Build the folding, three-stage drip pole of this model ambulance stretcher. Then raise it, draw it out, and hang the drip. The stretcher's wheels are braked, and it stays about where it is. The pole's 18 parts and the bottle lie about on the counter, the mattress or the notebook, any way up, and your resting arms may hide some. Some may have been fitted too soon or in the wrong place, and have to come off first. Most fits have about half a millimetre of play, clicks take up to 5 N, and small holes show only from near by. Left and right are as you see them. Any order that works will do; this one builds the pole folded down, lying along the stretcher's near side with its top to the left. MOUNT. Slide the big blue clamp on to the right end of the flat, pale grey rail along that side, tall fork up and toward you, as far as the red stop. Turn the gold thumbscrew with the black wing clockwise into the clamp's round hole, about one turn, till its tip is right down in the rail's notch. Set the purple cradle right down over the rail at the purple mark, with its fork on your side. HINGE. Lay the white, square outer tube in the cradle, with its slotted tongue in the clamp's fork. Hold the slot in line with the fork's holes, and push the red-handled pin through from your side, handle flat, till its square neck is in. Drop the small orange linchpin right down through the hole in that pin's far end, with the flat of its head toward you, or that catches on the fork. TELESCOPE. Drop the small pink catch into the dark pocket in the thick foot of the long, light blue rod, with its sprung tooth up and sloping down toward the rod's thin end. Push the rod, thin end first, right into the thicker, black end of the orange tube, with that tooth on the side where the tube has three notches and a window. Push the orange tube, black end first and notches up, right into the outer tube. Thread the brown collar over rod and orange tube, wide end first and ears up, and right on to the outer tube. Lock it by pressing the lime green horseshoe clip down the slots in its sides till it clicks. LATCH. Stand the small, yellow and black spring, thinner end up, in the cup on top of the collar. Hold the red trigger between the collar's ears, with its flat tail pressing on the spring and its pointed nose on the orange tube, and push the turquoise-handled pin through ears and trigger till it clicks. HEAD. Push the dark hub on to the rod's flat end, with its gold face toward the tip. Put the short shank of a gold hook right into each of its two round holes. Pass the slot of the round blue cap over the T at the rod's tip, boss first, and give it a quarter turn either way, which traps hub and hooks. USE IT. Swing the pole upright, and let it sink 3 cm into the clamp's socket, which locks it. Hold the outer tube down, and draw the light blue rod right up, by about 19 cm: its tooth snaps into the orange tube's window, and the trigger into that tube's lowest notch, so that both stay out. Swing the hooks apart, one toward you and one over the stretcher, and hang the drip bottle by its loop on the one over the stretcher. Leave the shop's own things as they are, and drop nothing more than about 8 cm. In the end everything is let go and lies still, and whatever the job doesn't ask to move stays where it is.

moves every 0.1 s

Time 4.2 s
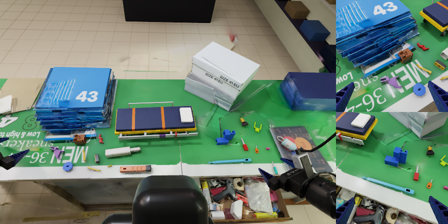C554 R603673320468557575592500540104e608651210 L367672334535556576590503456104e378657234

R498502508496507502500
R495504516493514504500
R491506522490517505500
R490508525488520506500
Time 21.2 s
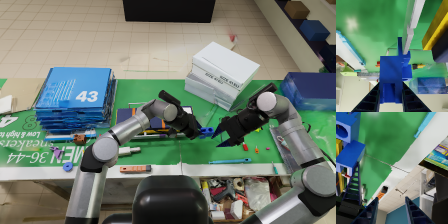C554 R558690348452588496543520412039e608638292 L551704369568573506491500600029e456652317

hold
hold
L498500500
L495500500
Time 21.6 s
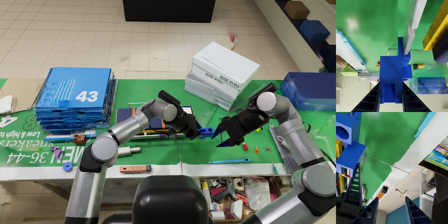C554 R558690348452588496543520412039e608638292 L551704368568573506491500600029e455652317

L495500501
L496500500
L496500500
L498500500
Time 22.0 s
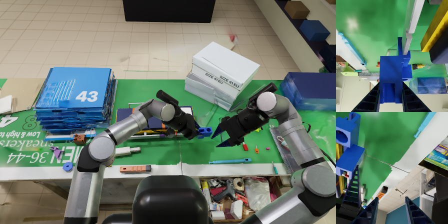C554 R558690348452588496543520412039e608638292 L549704368568573506491500600029e453652317

hold
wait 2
L496500500
L493500500
L495500500
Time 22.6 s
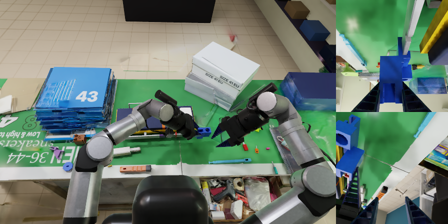C554 R558690348452588496543520412039e608638292 L548704368568573506491500600029e451651317

L496500500
L494500499
L494500500
L495500500
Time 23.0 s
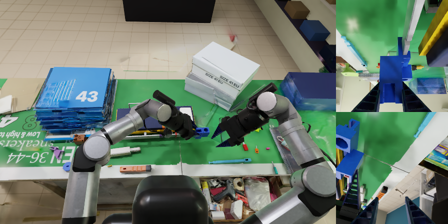C554 R558690348452588496543520412039e608638292 L546704368568573506491500600029e449651318

L495500500
L494500499
L497500500
hold
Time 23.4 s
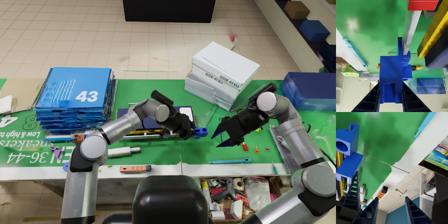C554 R558690348452588496543520412039e608638292 L544704368568573506491500600029e447651318

L500500500500501500514
L499500500500501500508
L500500500499500500506
hold
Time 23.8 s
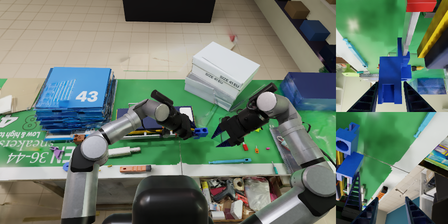C554 R558690348452588496543520412039e608638292 L544704368568573506492500600037e447651318

hold
hold
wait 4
R504509511501502499495 L492492500
R508517521503504498495 L485484499
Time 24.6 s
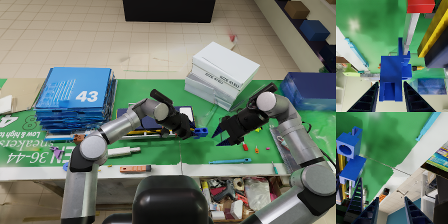C554 R560692351453588499542521412036e607638293 L542702368568573505492501600037e446650317

R512529534504506497479 L481478499
R514536543504506497481 L481478497
R511536542503506497479 L484481498
R507532537503506498489 L488486498
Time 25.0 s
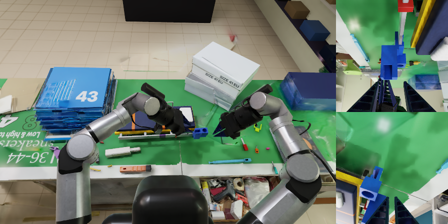C554 R564705367457590508536525410006e603643300 L535694368568573505491501600037e440646316

R498523527503504498491 L495493498
R492518519502504498500 L498497499
R486508509
R484504501
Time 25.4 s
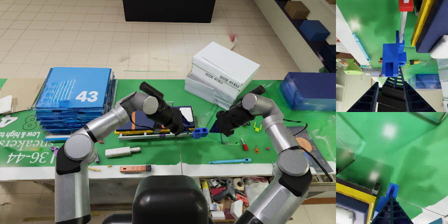C554 R561711374459590512532526409000e600645304 L534693367568573505492501600037e439645316

R483501499
R484500499
R485501498
R484501498
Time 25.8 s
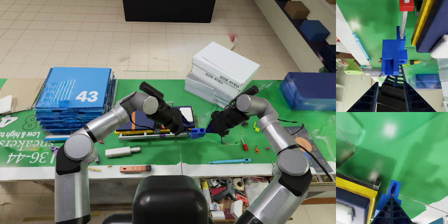C554 R555711373459590512532526409000e600645304 L534693367568573505492501600037e439645316

R484500499
R484500499
R485500499
R485500498
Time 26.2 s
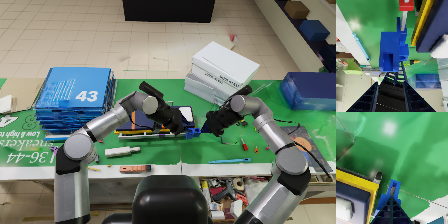C554 R549711373459590512532526409000e599644305 L534693367568573505492501600037e439645316

R484500498
R484500498
R484500499
R485500499
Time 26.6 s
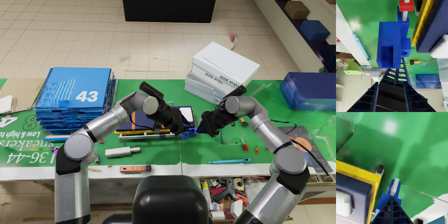C554 R544710373459590512532526409000e598643305 L534693367568573505492501600037e439645316

R485500499
R486500499
R491501499
R497501499
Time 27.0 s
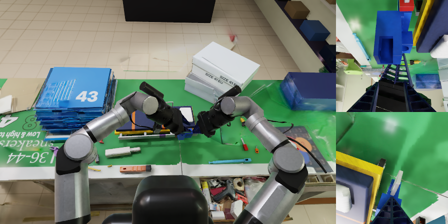C554 R540710372459590512532526409000e597643306 L534693367568573505492501600036e439645316

hold
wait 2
R497500500
R495500500
R496500500
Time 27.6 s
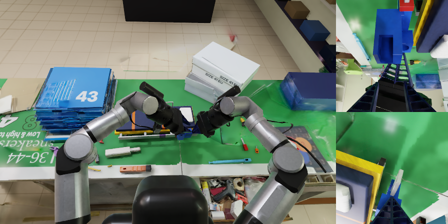C554 R539710372459590512532526409000e596643306 L534693367568573505492501600036e439645316

R498500499
hold
hold
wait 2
R510493501500501500500
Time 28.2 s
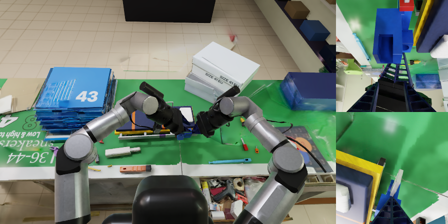C554 R539711372459591512532526409000e596643306 L534693367568573505492501600036e439645316

R522487502500502500500
R540484508501513498500
R548484511501523496500
R557486512501530495514
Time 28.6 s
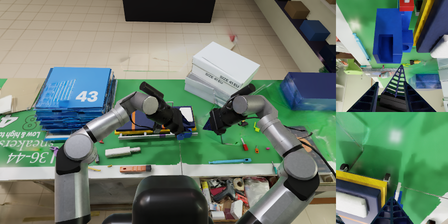C554 R555704375466592521510526404002e602639300 L534693367568573505492501600036e439645316

R560487513501533495508
R561491514501535495513
R557495515501535495507
R554501515500534494516
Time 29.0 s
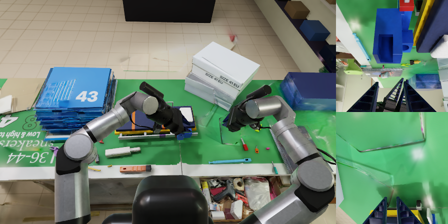C554 R577701381485593533468527409015e606636293 L534693367568573505492501600036e439645316

R553505516500534494512
R551512517500534494517
R550517518500535494511
R545524517500533495511
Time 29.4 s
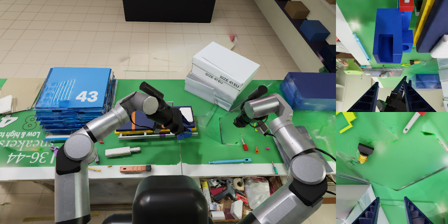C554 R600706389513593534426532440037e603637297 L534693367568573505492501600036e439645316

R543528517501531495506
R536529513500526495500
R529526511500521496500
R521520508500515497500
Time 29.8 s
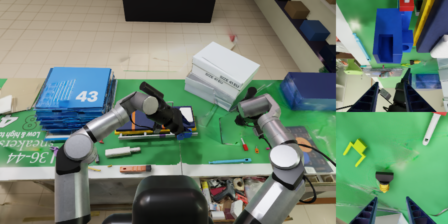C554 R612717394528592527412536469041e596641306 L534693367568573505492501600036e439645316

R517515505500511498500
R510507502500506499500
R504503500
hold
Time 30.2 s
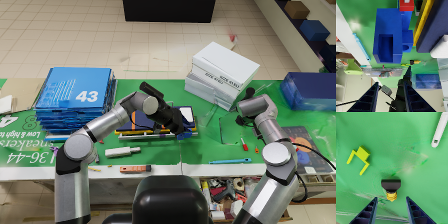C554 R615720395531592525410537476041e594644309 L534693367568573505492501600036e439645316

hold
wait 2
R503504501
R504507502
R504508502
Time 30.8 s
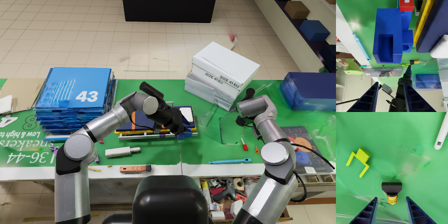C554 R617722396532592525410538476041e593645309 L534693367568573505492501600036e439645316

R503507502
R502506502
R501505502500499501500
R501505502
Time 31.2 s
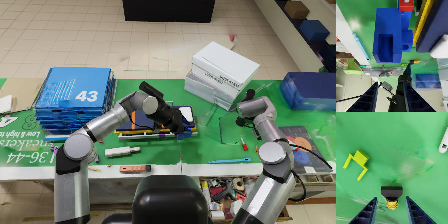C554 R618724396531592525410537476041e593647310 L534693367568573505492501600036e439645316

R502504502
R500503502
R500503502
R500504502
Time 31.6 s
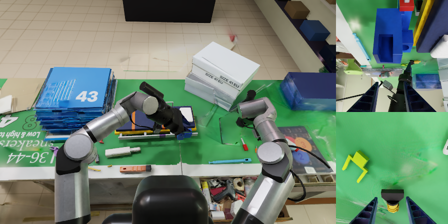C554 R618726397531592525410537476041e592649311 L534693367568573505492501600036e439645316

R501504502
R501504502
R501504502
R500504502
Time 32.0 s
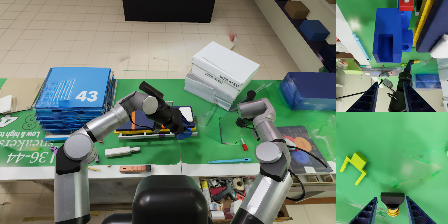C554 R619728397531592525410537476041e592650311 L534693367568573505492501600036e439645316

R500504502
R500504502
R501503501
R500501501500500501460
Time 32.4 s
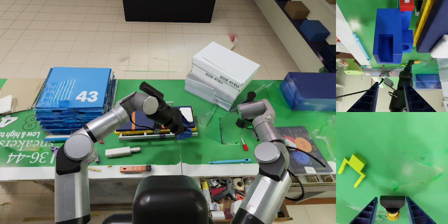C554 R619729398531592525410537476038e592651312 L534693367568573505492501600036e439645316

R499500501500500501460
R499500501500500500468
R499500500500500500468
R500500500500500500468
